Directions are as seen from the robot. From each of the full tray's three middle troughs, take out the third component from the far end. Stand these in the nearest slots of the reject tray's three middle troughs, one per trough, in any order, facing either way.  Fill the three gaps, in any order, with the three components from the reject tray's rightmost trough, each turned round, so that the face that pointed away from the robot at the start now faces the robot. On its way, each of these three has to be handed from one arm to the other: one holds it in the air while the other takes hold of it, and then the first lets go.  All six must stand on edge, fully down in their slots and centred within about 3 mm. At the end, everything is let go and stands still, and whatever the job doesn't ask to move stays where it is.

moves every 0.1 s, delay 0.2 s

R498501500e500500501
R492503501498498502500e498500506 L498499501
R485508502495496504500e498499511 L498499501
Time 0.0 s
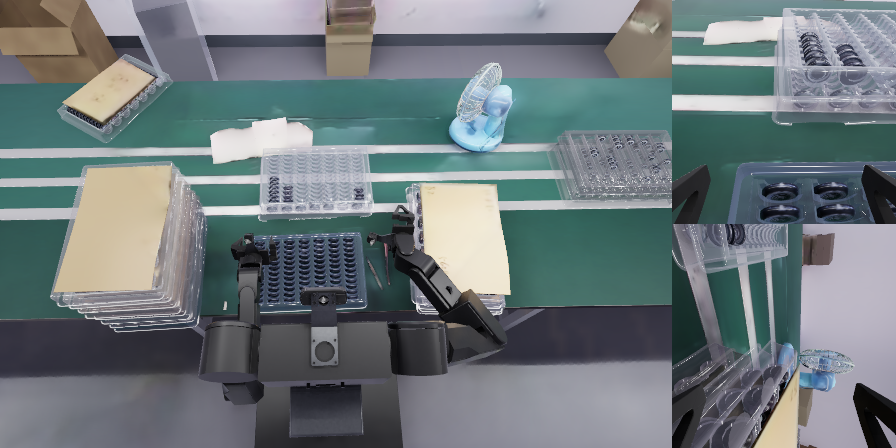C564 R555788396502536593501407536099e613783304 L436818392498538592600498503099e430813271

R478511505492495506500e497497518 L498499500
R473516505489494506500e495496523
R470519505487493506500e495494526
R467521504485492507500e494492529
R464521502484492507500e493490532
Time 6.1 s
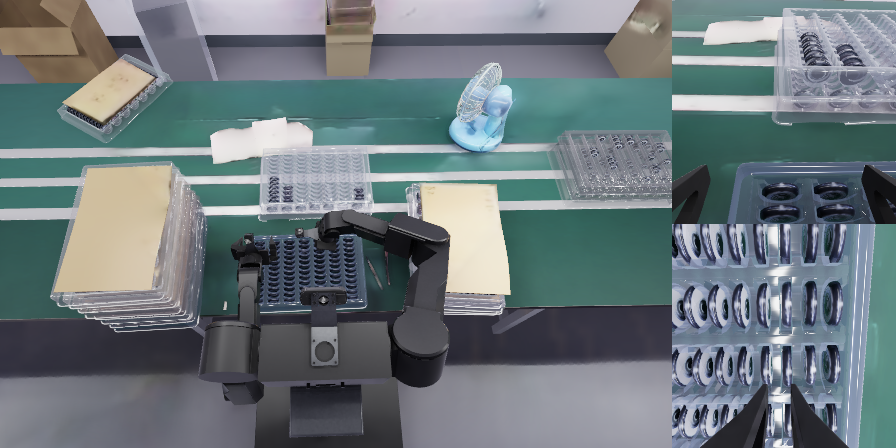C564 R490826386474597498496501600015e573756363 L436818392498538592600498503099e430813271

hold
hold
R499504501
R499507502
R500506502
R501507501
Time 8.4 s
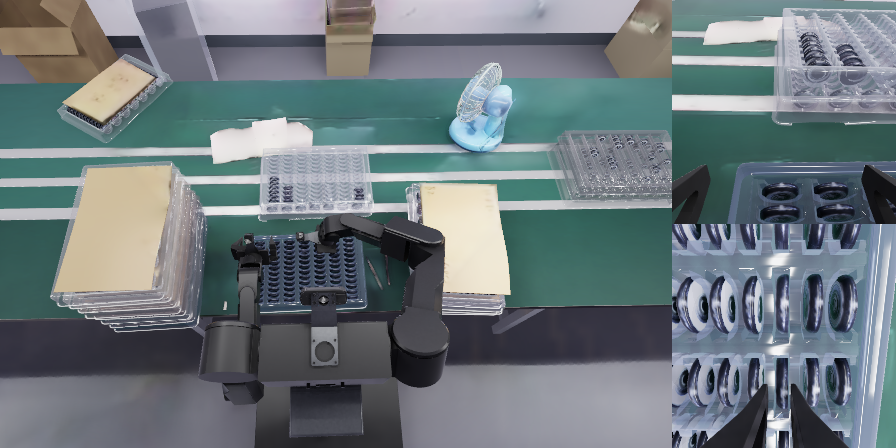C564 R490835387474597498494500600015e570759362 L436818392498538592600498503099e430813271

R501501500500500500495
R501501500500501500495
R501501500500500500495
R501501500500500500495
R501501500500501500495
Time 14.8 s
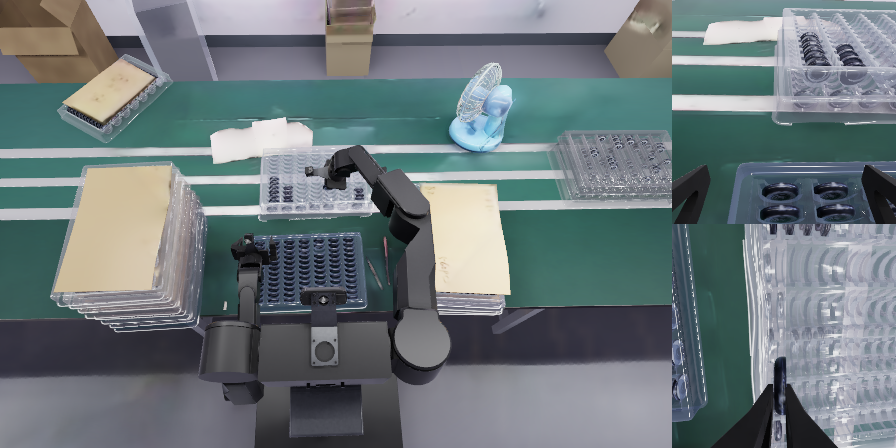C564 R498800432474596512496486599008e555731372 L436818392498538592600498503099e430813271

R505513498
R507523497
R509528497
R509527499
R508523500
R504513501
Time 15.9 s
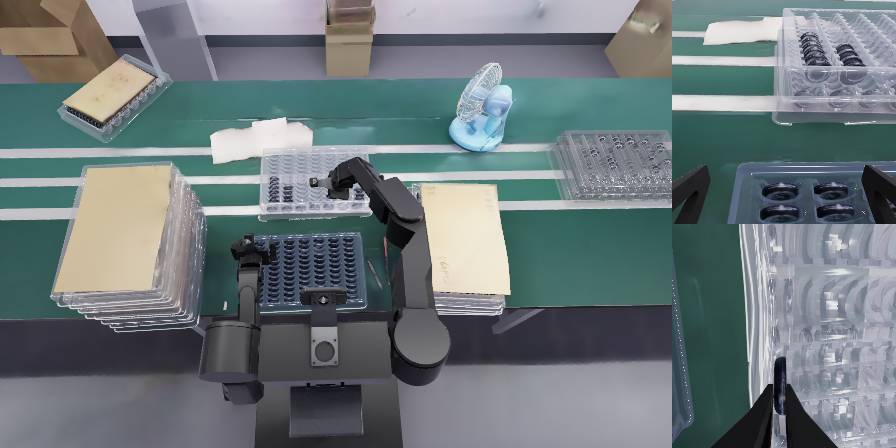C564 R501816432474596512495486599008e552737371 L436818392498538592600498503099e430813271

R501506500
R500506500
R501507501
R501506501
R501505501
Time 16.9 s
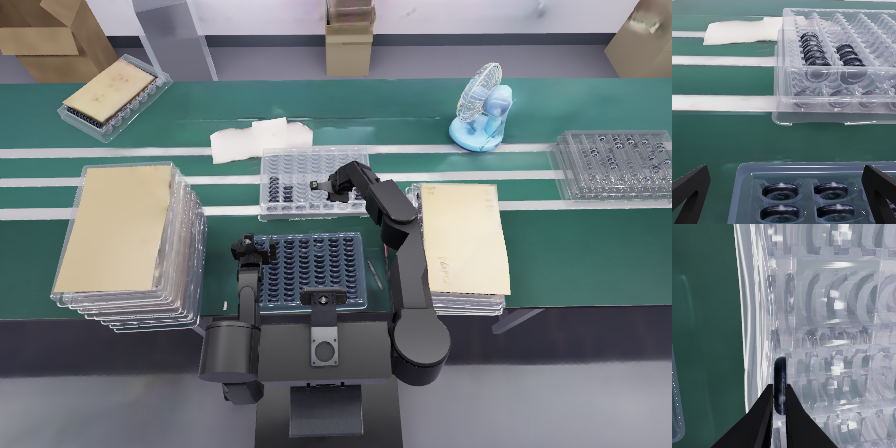C564 R501821433473596513496486599008e548739371 L436818392498538592600498503099e430813271

hold
hold
R501500500499500500514
R501500500500500500505
hold
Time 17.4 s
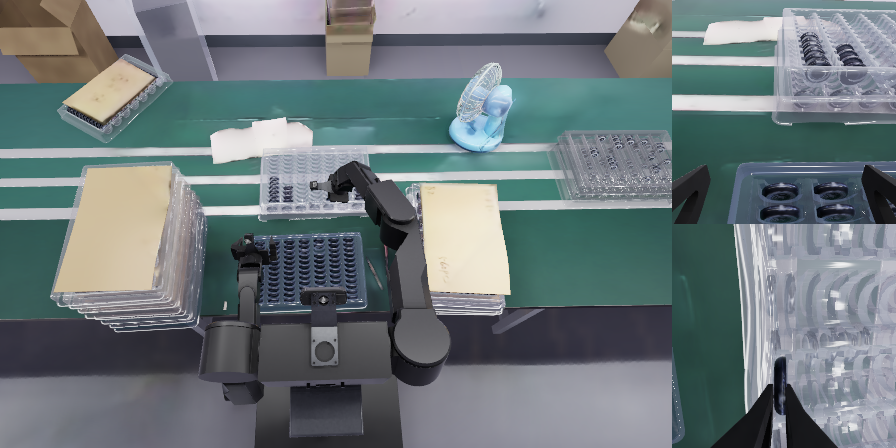C564 R501821432473596512496487599012e547739371 L436818392498538592600498503099e430813271

hold
R497500498
R498500498
hold
R498497501
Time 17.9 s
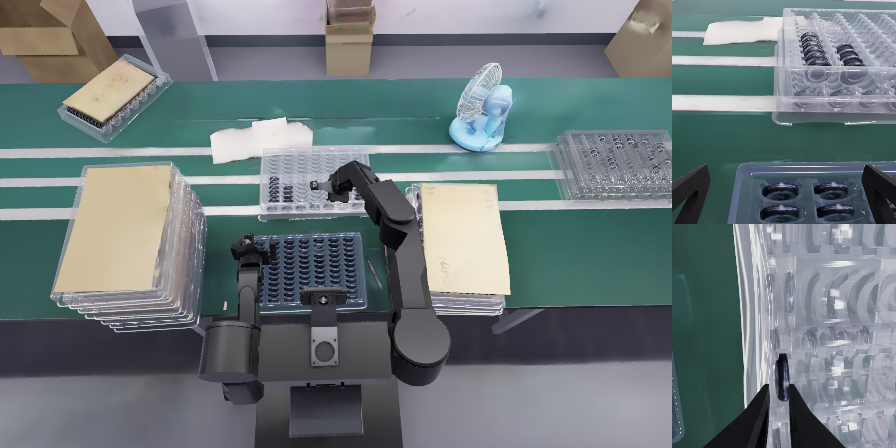C564 R501821433474596512496486599013e546739371 L436818392498538592600498503099e430813271

R498494504
R503489509 L500500500500500500495
R505485513 L500500500500500500495
R504479514 L500500500500500500492
R504477512 L500500500500500500492
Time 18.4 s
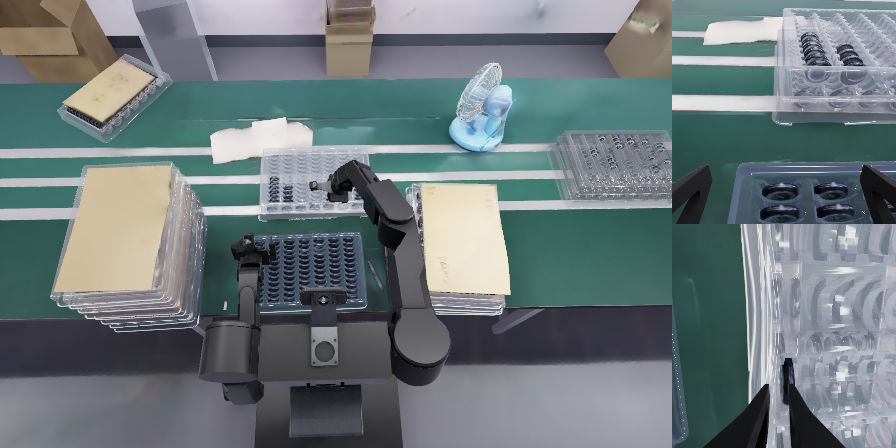C564 R500819433473596510495488599013e545738371 L436818392498538592600498503094e430813271

R508475508500502499500 L500500500500500500492
R509472505500502500500 L500500500500500500492
R514470504500502501500 L500500500500500500492
R523472501499502502500 L500500500500500500492
R531480501499502501510 L500500500500500500492
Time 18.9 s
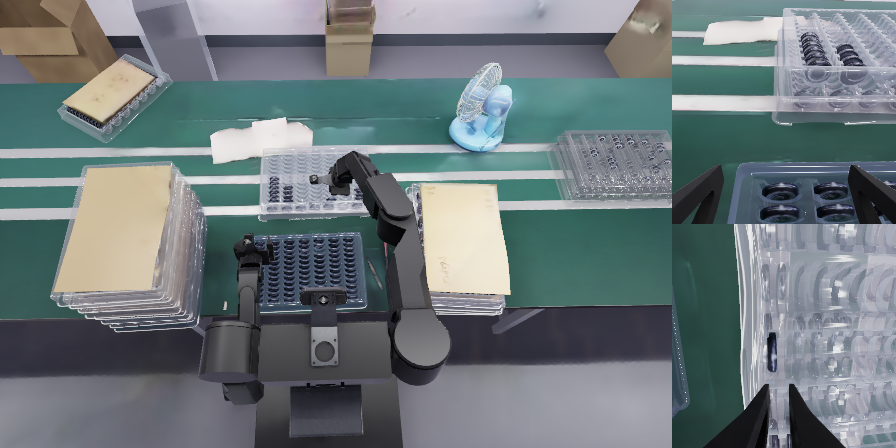C564 R504811435481597511493487599013e547733372 L436818392498538592600498503078e430813271

R531485499499501501510 L500500500500500500492
R519488500500501501506 L500500500500500500492
R517493500500501502500 L500500500500500500492
R517496499 L500500500500500500492
R517497500499501501500 L500500500500500500492
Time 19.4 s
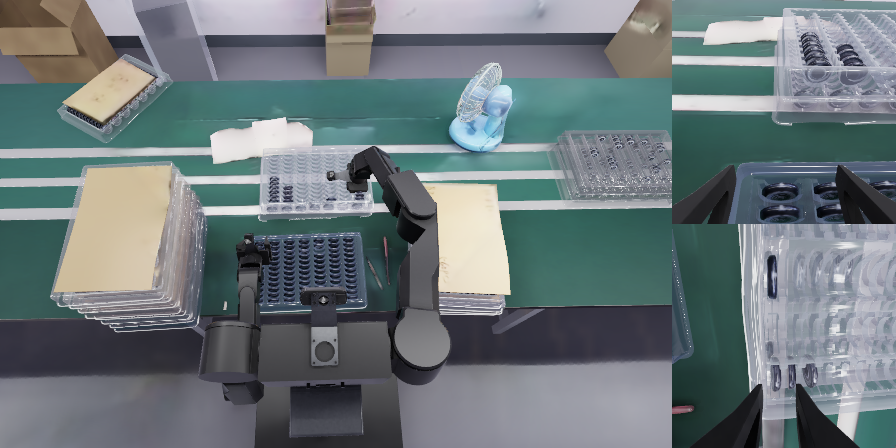C564 R520808434485598511494489599022e560731371 L436818392498538592600498503062e430813271

R517503500499502499495 L500500500500500500492
R512507502500502498495 L500500500500500500492
R513508502500501498494 L500500500500500500492
R512507502 L500500500500500500492
R510508502 L500500500500500500492
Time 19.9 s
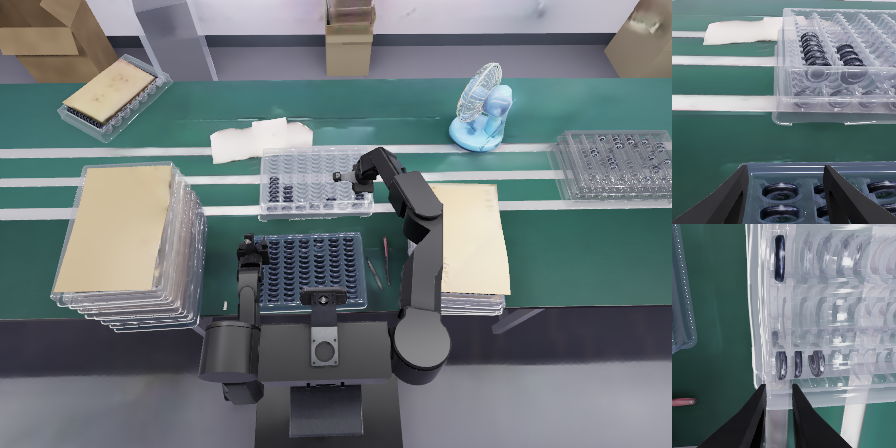C564 R524809434484598509494489599016e563731371 L436818392498538592600498503045e430813271

R507509502 L500500500500500500492
R507510502 L500500500500500500492
R506509501 L500500500500500500492
R504508502 L500500500500500500492
R502507502 L500500500500500500492
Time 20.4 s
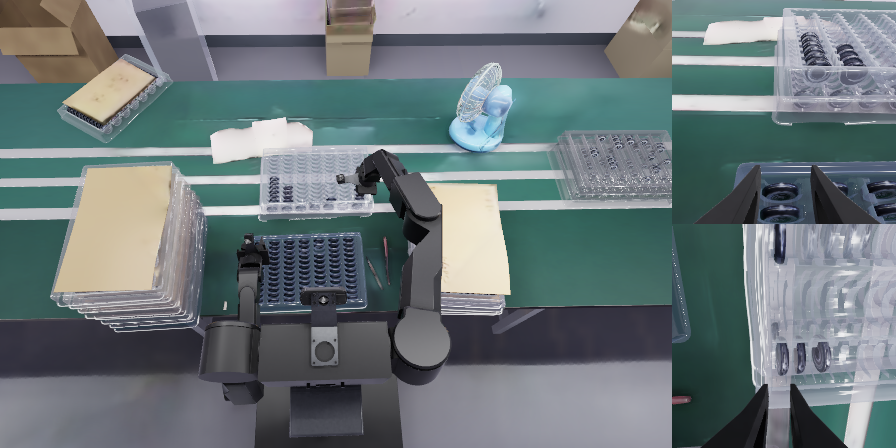C564 R527813434485598509495490599014e562733371 L436818392498538592600498503029e430813271

R503505502 L500500500500500500492
R503503502 L500500500500500500492
R504501502 L500500500500500500492
R503501502 L500500500500500500494
R502501502 L500500500500500500495
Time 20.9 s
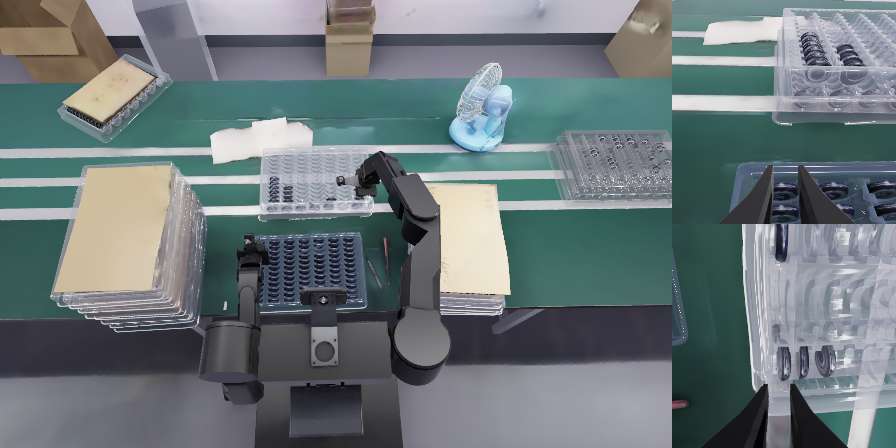C564 R527814434484598509495490599014e561733371 L436818392498538592600498503013e430813271

R503501502
R502500502
R501500501
hold
hold
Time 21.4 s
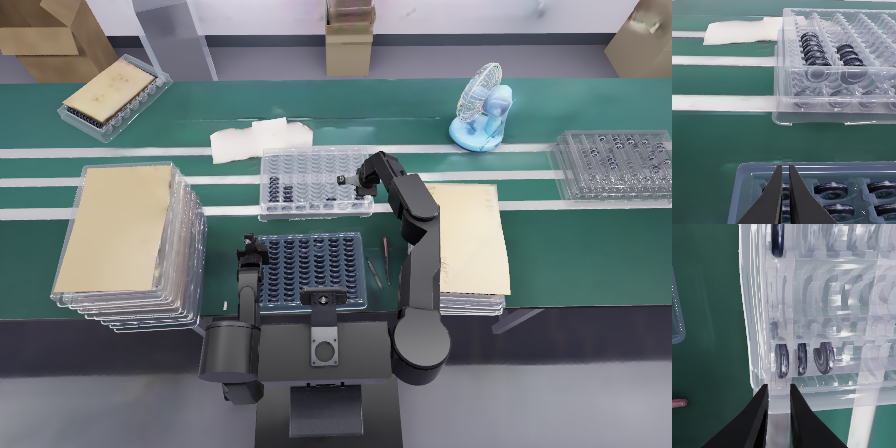C564 R527815434485598509496490599014e561734371 L436818392498538592600498503004e430813271

R501505500
R501509500
R500513499
R500514500
R500513500
R501510500
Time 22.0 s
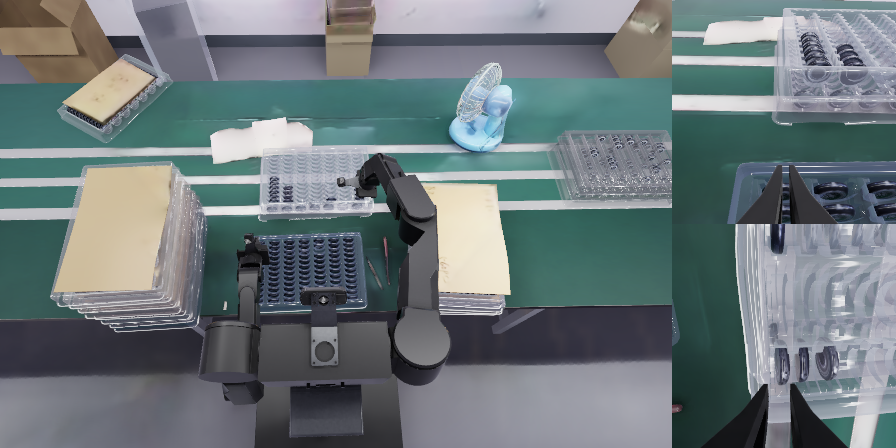C564 R527819434485598509495490599014e558735371 L436818392498538592600498503004e430813271

R502507500
R502506501
R502508500
R502510499
R503510498499501499495
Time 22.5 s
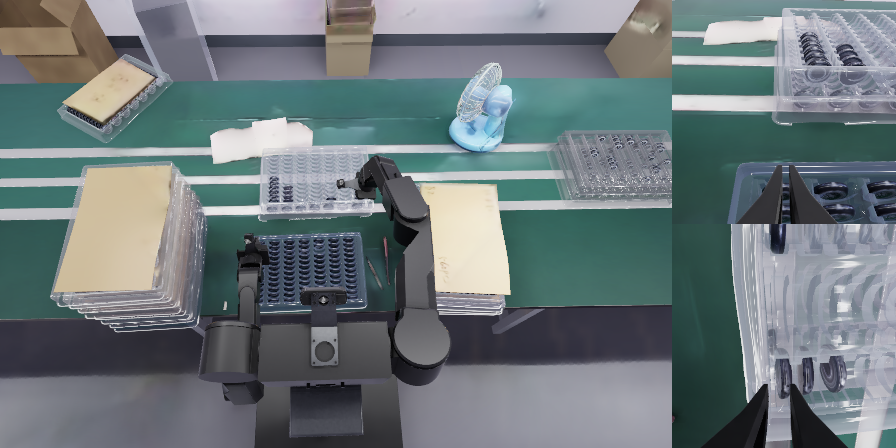C564 R527821435484598510496489599014e554736371 L436818392498538592600498503004e430813271

R503510496499501498495
R503510495499500499495
R502510494498500500495
R501508494498500500495
R503509494
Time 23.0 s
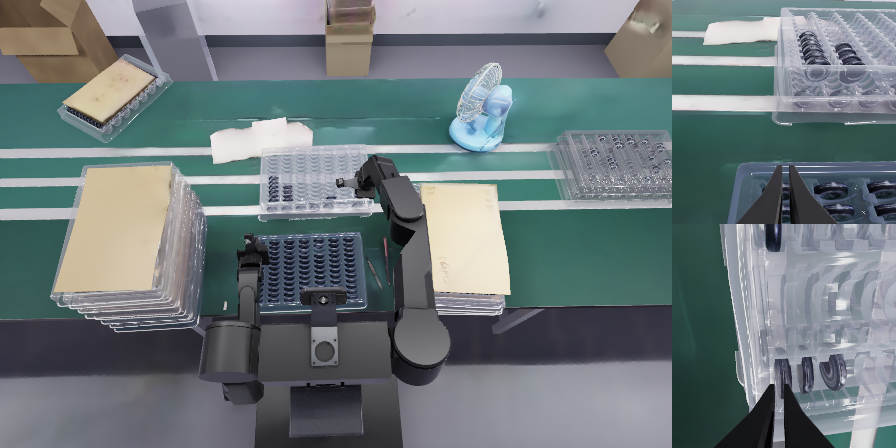C564 R527821437485598511496488599002e552736372 L436818392498538592600498503004e430813271

R502509493
R501509493
R498509494
R496506493498499501506
R500503493
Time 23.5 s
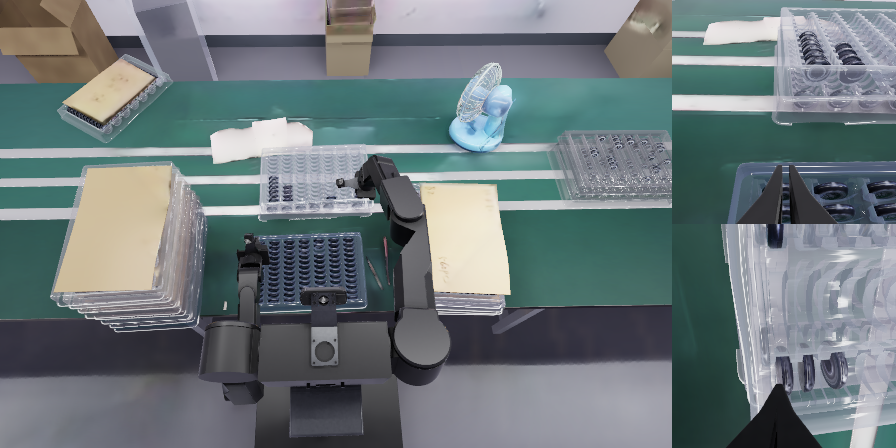C564 R527821436486598511496488599000e552736372 L436818392498538592600498503004e430813271

R499503494
R496503495498500503500
R497503495498500503500
R497503495498500503500
R497503495
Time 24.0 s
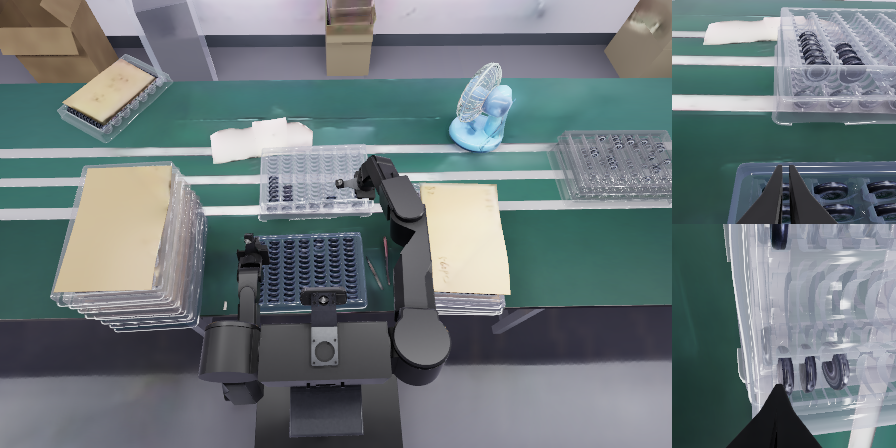C564 R527821436487599511495488599000e552736372 L436818392498538592600498503004e430813271

R498503496
R499503496
R498503496
R499503497
R500503497
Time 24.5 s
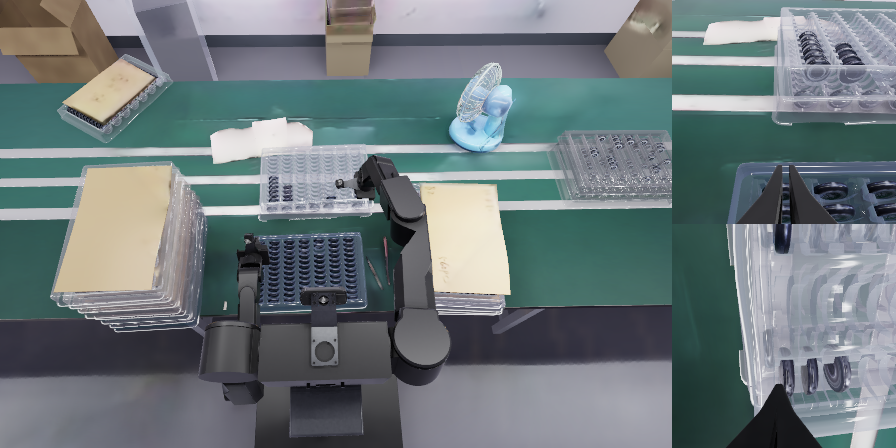C564 R527821436486598510495489599000e553736372 L436818392498538592600498503004e430813271

R500503498
R500503498
R500503498
R500503498
R500503498
R500503498
R500503498
R500503498
R500503498
R500499499
R501495500
R500495500
R499495502
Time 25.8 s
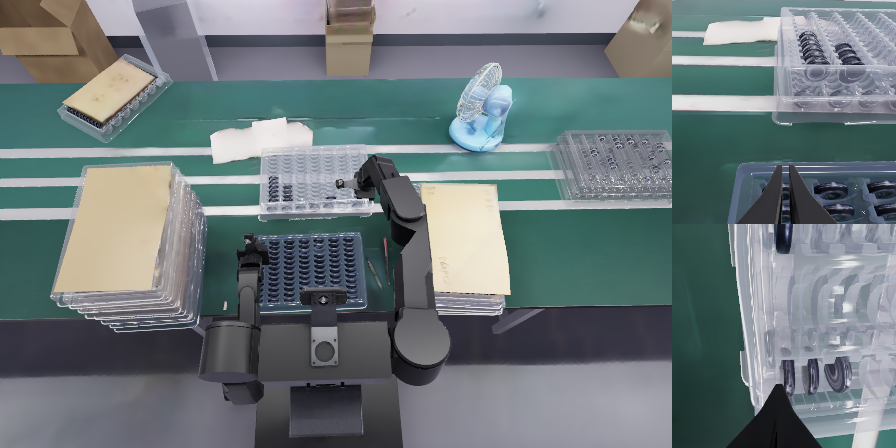C564 R527821435486599509495490599000e553736372 L436818392498538592600498503004e430813271

R499496502
R499496502
R499496502e505498500
R499495502
R499496503
R500496503
